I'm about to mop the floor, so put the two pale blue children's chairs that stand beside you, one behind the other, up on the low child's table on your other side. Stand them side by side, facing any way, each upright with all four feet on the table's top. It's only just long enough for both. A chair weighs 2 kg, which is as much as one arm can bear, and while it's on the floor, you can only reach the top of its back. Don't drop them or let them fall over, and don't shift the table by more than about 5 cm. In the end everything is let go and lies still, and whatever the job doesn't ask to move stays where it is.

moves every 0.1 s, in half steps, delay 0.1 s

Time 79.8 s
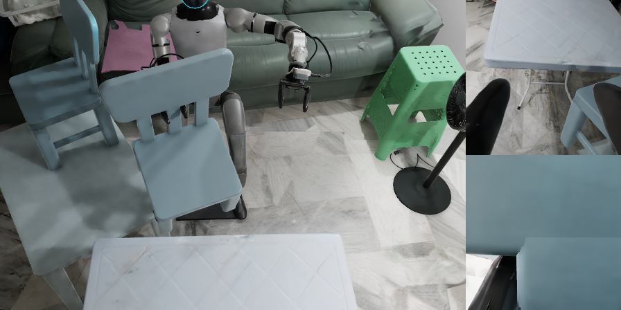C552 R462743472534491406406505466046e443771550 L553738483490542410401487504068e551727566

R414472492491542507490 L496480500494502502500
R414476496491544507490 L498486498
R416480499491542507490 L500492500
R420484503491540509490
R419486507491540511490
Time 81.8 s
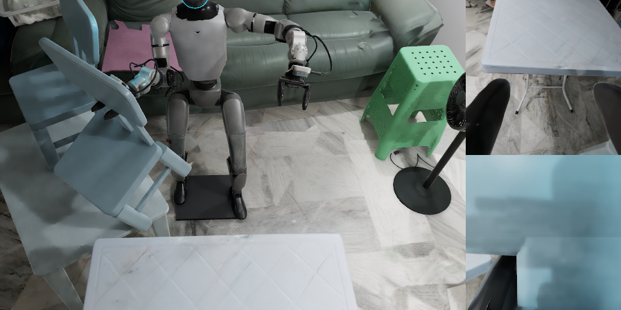C552 R399749481438496422422501563046e440773552 L552736482489539409401486506068e551727566

R440430522476526531490
R436432522478528531490
R433440518478528533490
R431446520478528533490
R451444515482520533490
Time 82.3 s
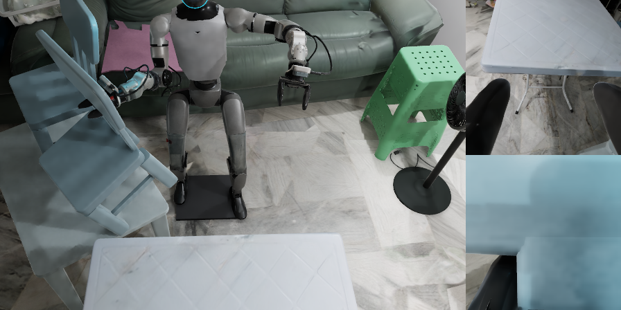C552 R387749484425490435434501575046e438773551 L552736482489539409401486506068e551727566

R463454508484514531490
R472464500488510529490
R474470496492510528490
R476468500494510528490
R476472500496510524490
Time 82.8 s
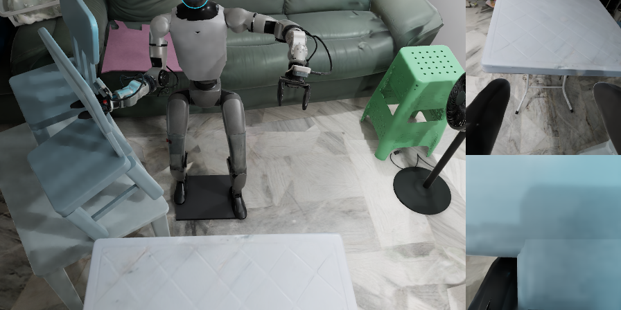C552 R381750485420480443441503581046e435772551 L552736482489539409401486506068e551727566

R478474499498508524490
R480476497501506522490
R480480497503506522490
R480484497503506520490
R480484497505506520490
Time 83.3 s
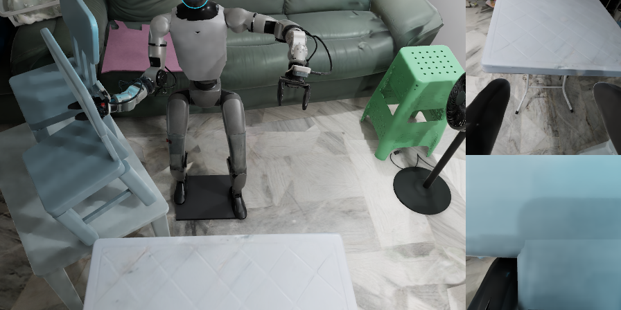C552 R379751484419474447444504583046e433771550 L552736482489539409401486506068e551727566

R482482499505504518490
R486480499507502516490
R486478501507502516490
R486478501507504516490
R486478501507504516490
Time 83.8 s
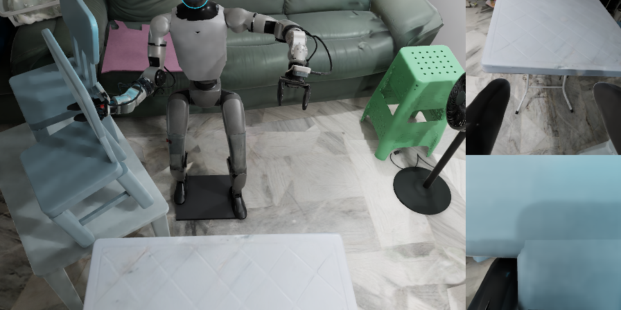C552 R378751484419472448445504583046e432771550 L552736482489539409401486506068e551727566

R490478501505504516490
R496478504503502512490
R498478504499502510490
R500480502497500508490
R502484500496500506490
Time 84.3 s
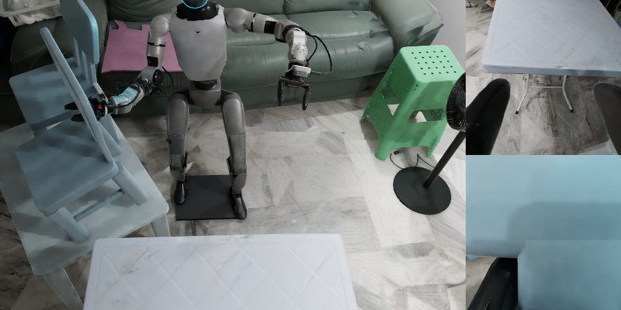C552 R376751484420471448446498584046e430770550 L552736482489539409401486506068e551727566

R502488500
R502490500
R500494500
R500496500
hold
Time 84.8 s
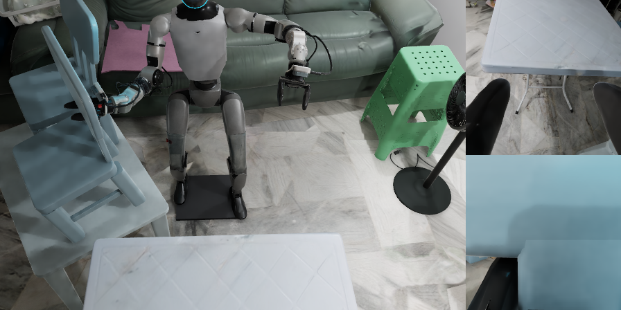C552 R376749484421469448446498584046e430770550 L552736482489539409401486506068e551727566

hold
R504504502
R508512503
R512518503
R514522503
R516526501500500500490
R514530501
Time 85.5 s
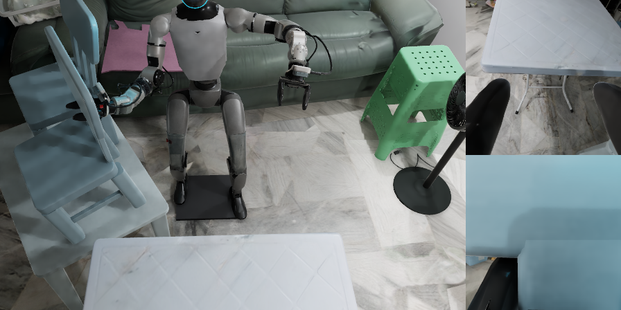C552 R378750485420468449446499584046e431771551 L552736482489539409401486506068e551727566

R521530509500500502490
R531530516498500506490
R540530525495500508490
R546526529495500510490
R550528529495498512490
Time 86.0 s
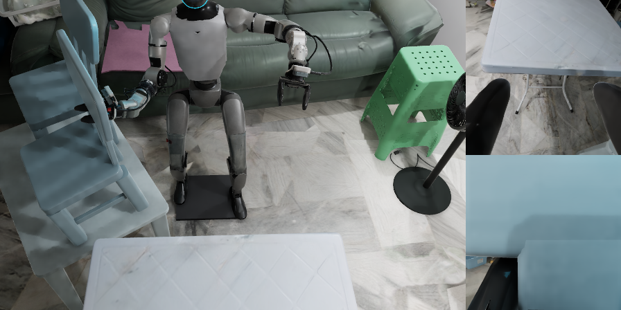C552 R383756488421464451447500585046e433774554 L552736482489539409401486506068e551727566

R546526527495498512490
R535522522495498508490
R527522518498500506490
R523522516500500506490
R521522513
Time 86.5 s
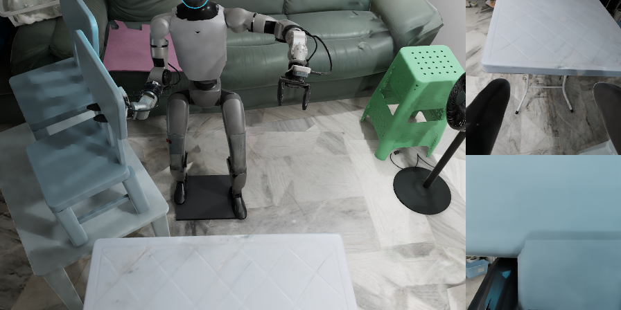C552 R390759493424456452447501585046e436778559 L552736482489539409401486506068e551727566

R519524509504500504490
R515528509
R513530509504500502490
R513528509
R514528507504500502490
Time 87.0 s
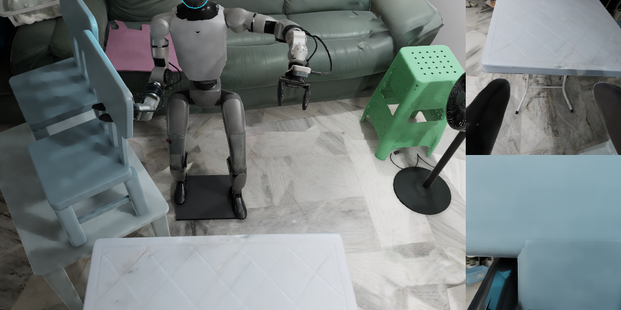C552 R394761495425453454447501585046e437779560 L552736482489539409401486506068e551727566

R510522507
R506520502506500502490
R502518502508500501490
R502518500508500501490
R500518502508502501490
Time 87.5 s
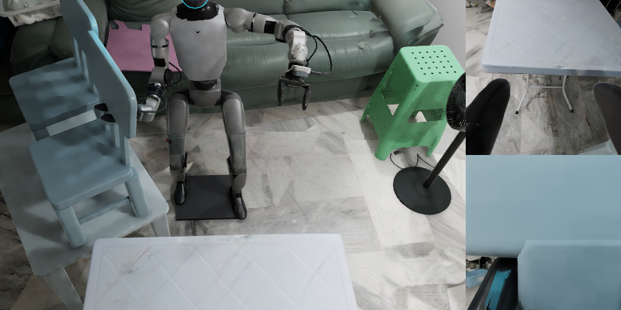C552 R395762496426451454447502585046e437779561 L552736482489539409401486506068e551727566

R500516502508502499490
R500516500506502498490
R498512500
R498508500
R498504500
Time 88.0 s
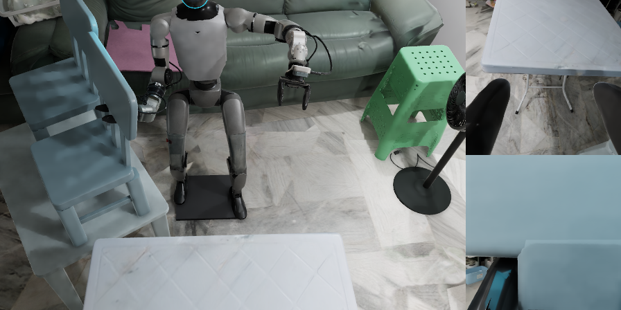C552 R395763496426452454447500585046e437780561 L552736482489539409401486506068e551727566

R498504500
R498504500
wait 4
R500502500502500500527
R500502500502500500527
R498502500502500500523
R496510502502502496506
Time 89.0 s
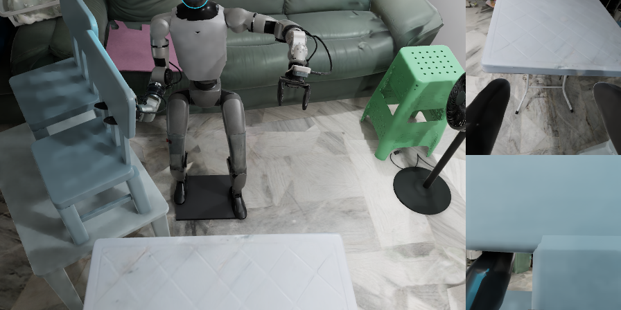C552 R396762495427450453446499584068e437780561 L552736482489539409401486506068e551727566

R496512502
R496512502
R496512502
R496510502
R496510502
R498510500
R498508500
R498508500
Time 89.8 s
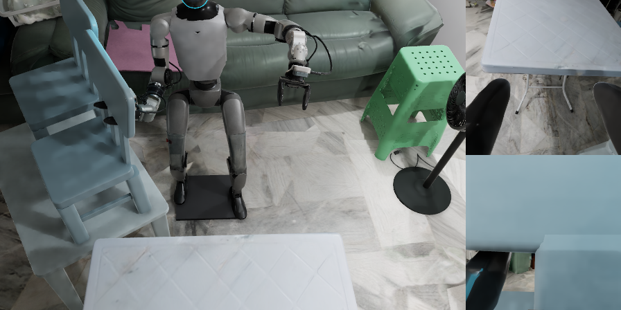C552 R396762496427450453446500584071e437780561 L552736482489539409401486506068e551727566

R498508500
R502518502502502502500
R506526504502502506500
R521542515505496512500
R537552522507490518500
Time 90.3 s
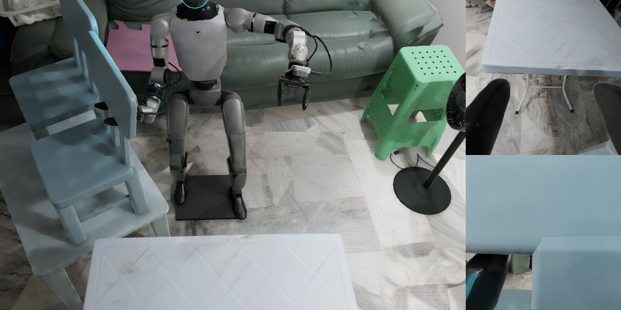C552 R396763496426450455447501585071e437779561 L552736482489539409401486506068e551727566

R556560534511482519500
R564568538515476517500
R554560538517480511500
R550548535515482509500
R544544533516486507500
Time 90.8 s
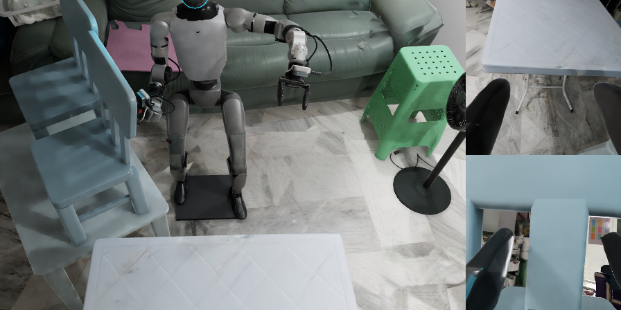C552 R406769504441439447437494577071e436783570 L552736482489539409401486506068e551727566

R538544531516486505500
R533540524516490505500
R519538515516494501500
R515538513516496501500
R513538515516498499500
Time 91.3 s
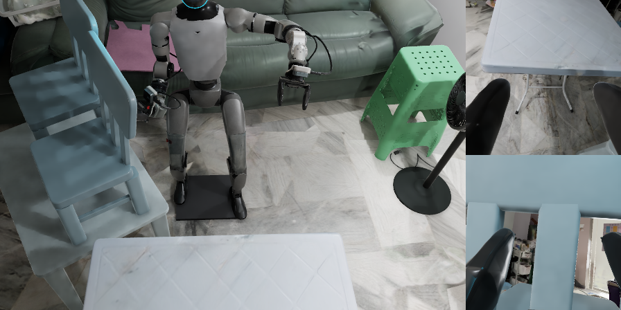C552 R412771509449437441430491571071e437785577 L552736482489539409401486506068e551727566

R515540517518498501500
R513538515518498501500
R513538515518498501500
R513538515516498499500
R511538515516498499500
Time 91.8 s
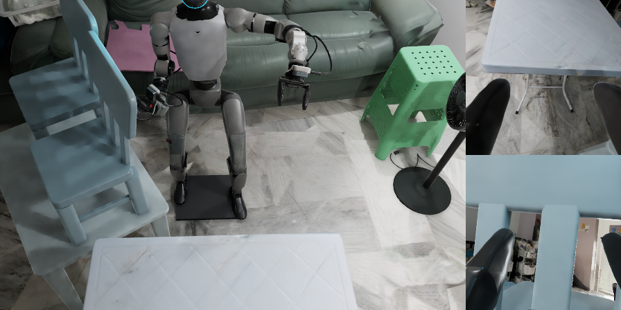C552 R415772512452437439428489568071e437785580 L552736482489539409401486506068e551727566

R507536510516500499500
R504536506516502499500
R502534504516502499500
R500536504516502499500
R498536504516504499500
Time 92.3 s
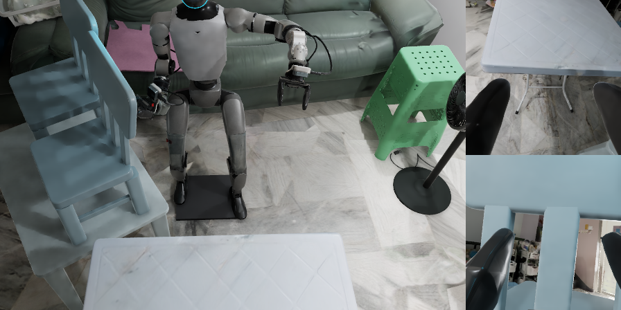C552 R416773513454437438426489567071e438785581 L552736482489539409401486506068e551727566

R498536504516504499500
R498528502514504499500
R500518502508502501500
R498510502
R500504502
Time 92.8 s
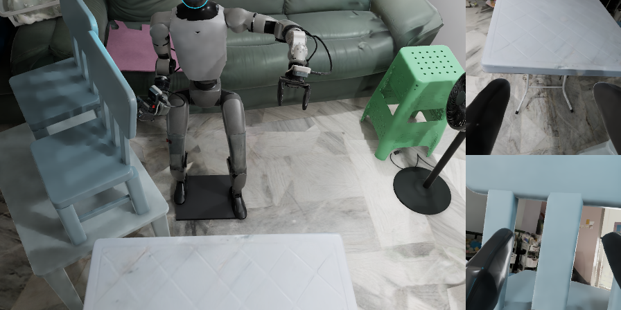C552 R417777513453441434427485566071e438785583 L552736482489539409401486506068e551727566

hold
hold
hold
hold
hold
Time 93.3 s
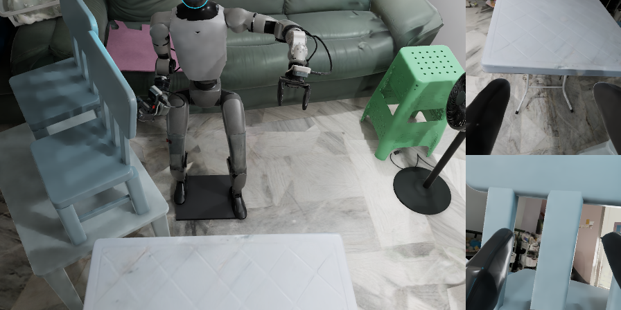C552 R416777513453441434427484566071e438785583 L552736482489539409401486506068e551727566

hold
hold
hold
hold
hold
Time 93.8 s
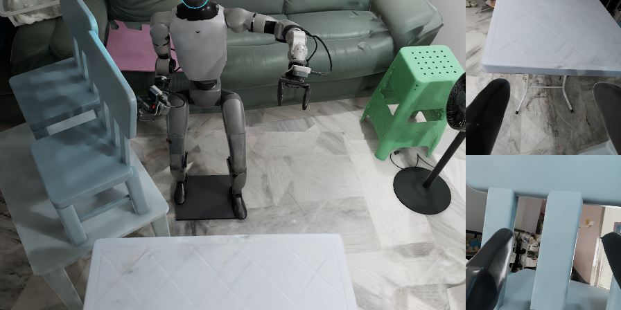C552 R416777513453441434427484566071e438785583 L552736482489539409401486506068e551727566

hold
hold
hold
hold
hold
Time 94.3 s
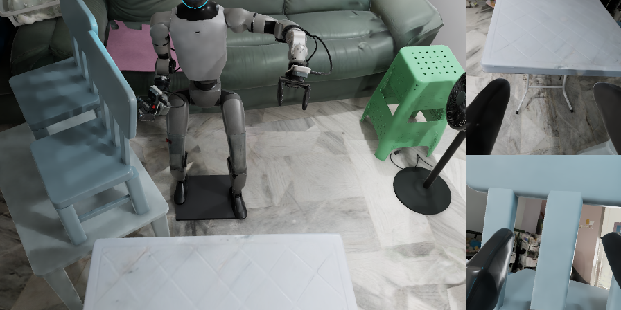C552 R416777513453441434427484566071e438785583 L552736482489539409401486506068e551727566

done
